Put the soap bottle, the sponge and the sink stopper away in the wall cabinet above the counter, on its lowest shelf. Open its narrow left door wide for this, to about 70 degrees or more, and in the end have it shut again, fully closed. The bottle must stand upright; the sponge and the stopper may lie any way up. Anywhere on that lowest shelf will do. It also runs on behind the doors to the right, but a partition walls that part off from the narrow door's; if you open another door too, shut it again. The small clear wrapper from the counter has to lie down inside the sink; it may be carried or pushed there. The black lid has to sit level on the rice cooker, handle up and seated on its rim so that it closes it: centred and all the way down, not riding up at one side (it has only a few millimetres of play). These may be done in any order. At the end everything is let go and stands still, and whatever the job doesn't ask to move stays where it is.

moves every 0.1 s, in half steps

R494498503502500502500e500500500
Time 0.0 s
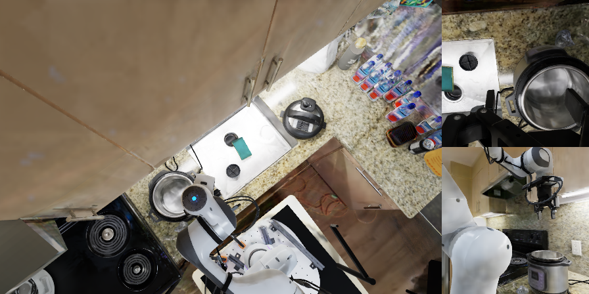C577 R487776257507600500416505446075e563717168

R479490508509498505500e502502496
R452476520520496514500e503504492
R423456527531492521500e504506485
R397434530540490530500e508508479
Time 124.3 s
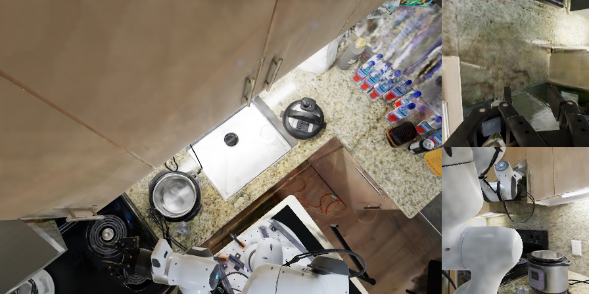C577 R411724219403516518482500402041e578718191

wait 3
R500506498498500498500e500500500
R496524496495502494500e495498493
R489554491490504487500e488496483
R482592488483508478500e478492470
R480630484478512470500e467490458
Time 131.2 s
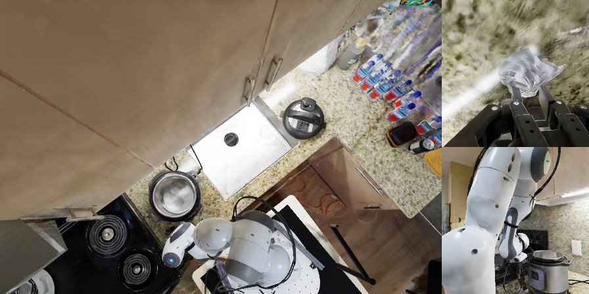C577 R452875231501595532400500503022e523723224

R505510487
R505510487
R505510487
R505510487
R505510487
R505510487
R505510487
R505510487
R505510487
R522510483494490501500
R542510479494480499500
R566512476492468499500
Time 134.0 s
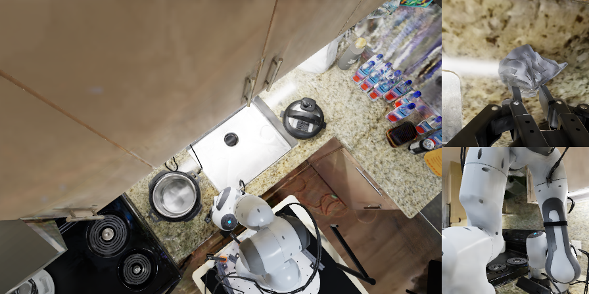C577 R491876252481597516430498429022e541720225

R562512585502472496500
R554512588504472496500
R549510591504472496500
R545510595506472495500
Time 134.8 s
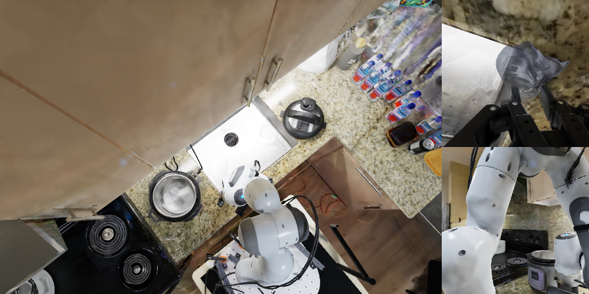C577 R505877273481597511447499415029e542726236

R519490564504482500535
R508480553502486502527
R507474541504492504520
R505468528505496507513
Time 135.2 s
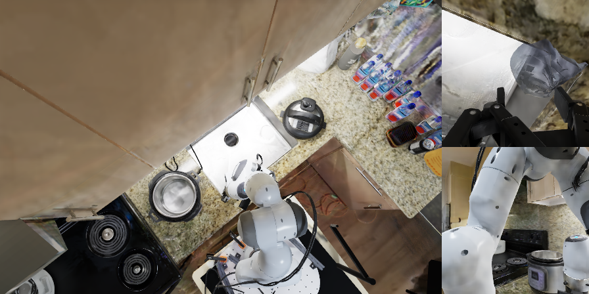C577 R509879279482598511450500413057e542728240

R506460519505498509505
R508456517507500511500
R508454515507504511500
R506452513507504511500
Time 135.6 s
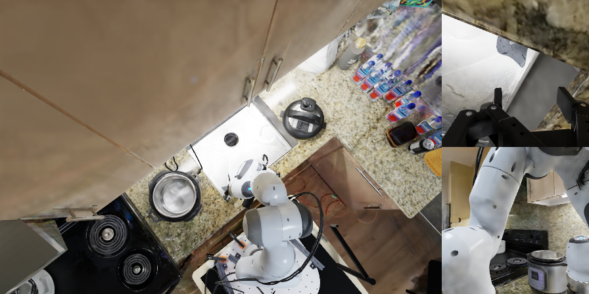C577 R512879280479597511449499414060e547729240

R505452511509504511500
R499452512509504509500
R495454513509502507500
R493456513508500503500
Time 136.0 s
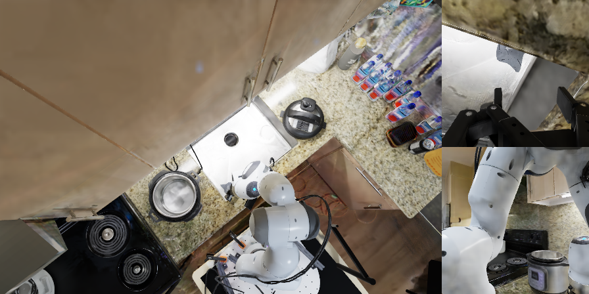C577 R514878280477597511447497415060e551728240

R487456514510500503500
R485456514510500503500
R487456514510500503500
R496460515510500501500
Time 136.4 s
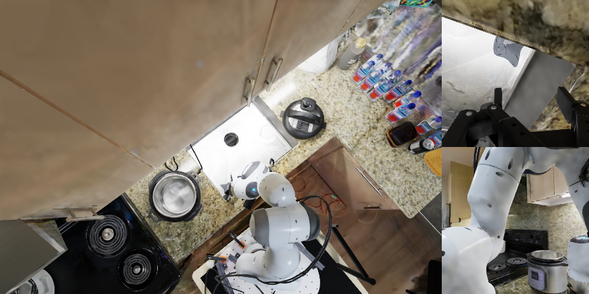C577 R512876280475596512448497415060e551728239

R504466514508500499500
R507474511506500499500
R505484507
R500494504
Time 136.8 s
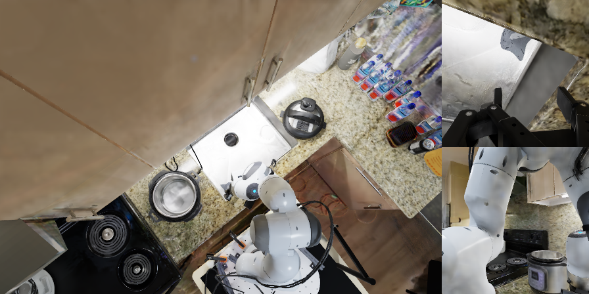C577 R513872282476596516447501415060e551725235

hold
R496506498
R496506498
R496506498
R496506498
R496506498
R496506500
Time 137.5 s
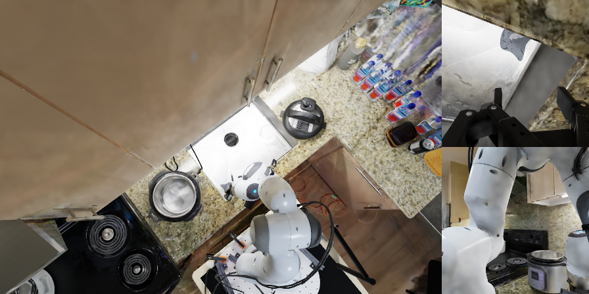C577 R513872281476596515447500415060e551725235

R496504502
R496502504
R499500506
R499498506
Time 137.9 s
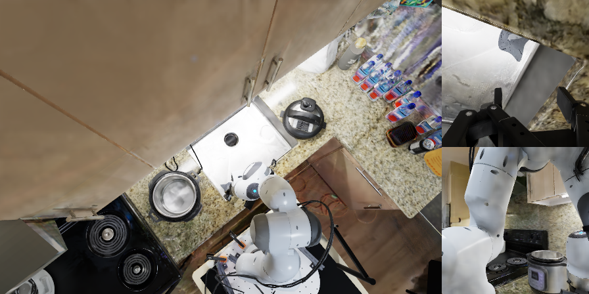C577 R512873281475596515447500415060e551725235

R498498504
hold
hold
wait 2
R501500506502502500500e500500500
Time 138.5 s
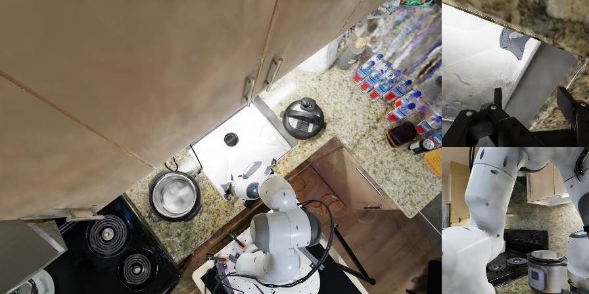C577 R512873282475596515447500415060e551725235

R501500528506508499500e502502502
R505500564510518499500e503504508
R514498607518530498500e506510513
R525496648522542497500e508514519
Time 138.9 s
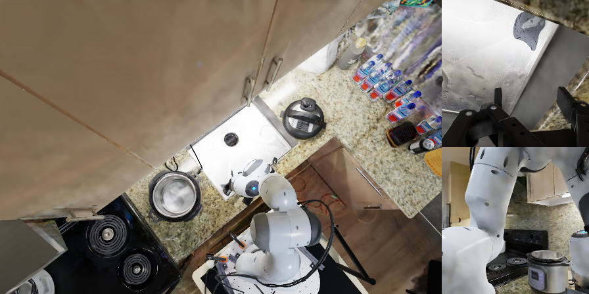C577 R512871291476595522441504420060e552726236

R539492683526554499500e511518527
R554486709530566499500e514524533
R573478731532576498500e516528536
R596470741534584500500e517532540
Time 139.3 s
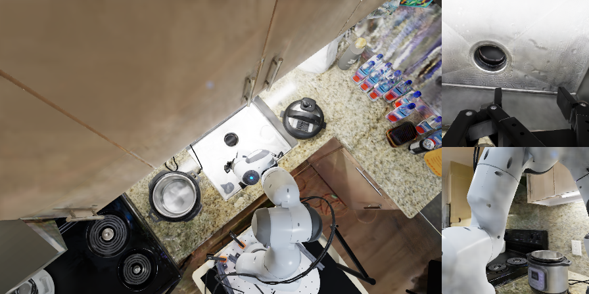C577 R520868322488589543418515445060e553729240

R625462743534590500500e519536542
R653452740534596500500e521540546
R614468668522570501500e516532536
R629464654523574503500e516534536
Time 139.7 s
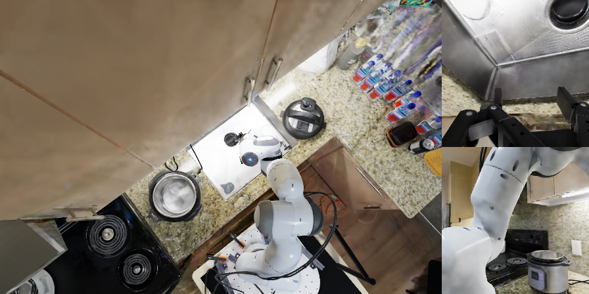C577 R539860355510581558403521487060e556733245

R654458649523584505500e515538539
R691444657525602507500e517544542
R712440647525608509500e519550544
R717444620524612513500e521554546
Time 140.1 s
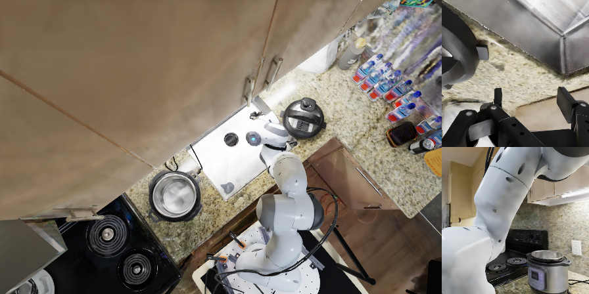C577 R567851376537575555409517538060e559738249

R710456589522612516500e522558548
R694468558518610520500e521560546
R673478532515608522500e519562546
R650486511511604527500e519562542
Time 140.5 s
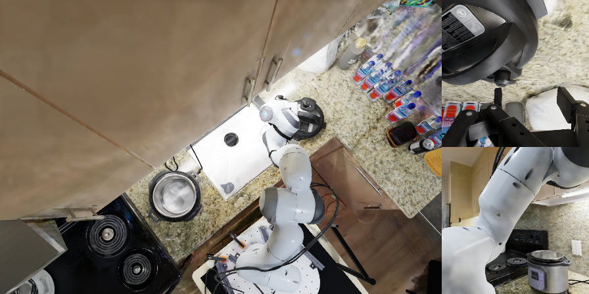C577 R597845383554577534442504582060e562745255

R624494496507598529500e517562540
R597502485506592532500e517562538
R570506480504584532500e516560534
R548510478502578532500e514560533
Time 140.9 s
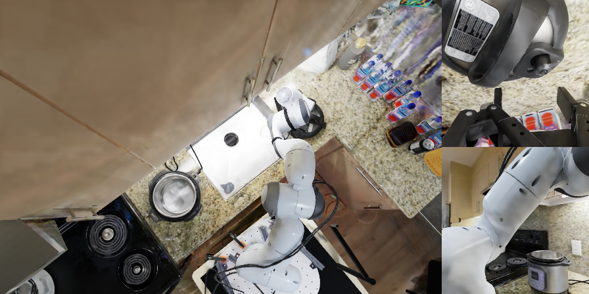C577 R612845380550586511484497599060e565751259

R528512479500570532500e512556531
R510510481497562530500e511554527
R498508482497554529500e509550523
R490506487497546527500e508544519
